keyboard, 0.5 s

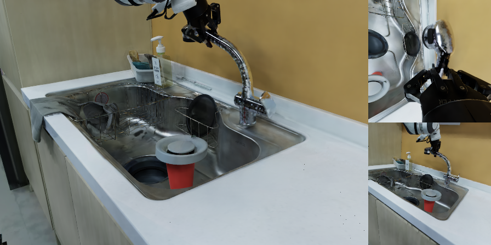R 87 159 1006, 45 80 40, 68 -60 43, 31. Camera 663, 0 40 92, 100 0 0

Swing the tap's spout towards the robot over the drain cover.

> a25 f4 s44 k2 q21 l1 x31
